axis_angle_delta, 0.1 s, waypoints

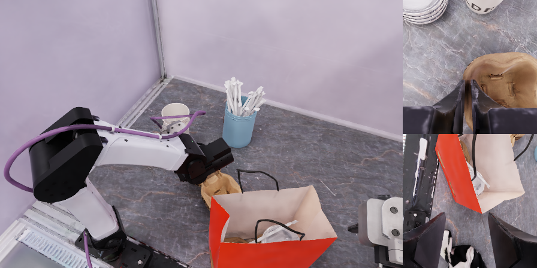R 83 -150 353, 7 73 -67, 94 17 29, 55. L 279 228 81, 56 54 -63, 77 -63 14, 8. Camera -119 -2 733, 61 27 -74, 41 -91 0

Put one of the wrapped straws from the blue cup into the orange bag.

right position: 0.0 0.0 0.0; rotation: 0.92 0.38 0.12 0.1; gripper: 5.6
left position: -1.9 0.1 0.0; rotation: 0.56 0.83 0.04 2.6; gripper: 0.0
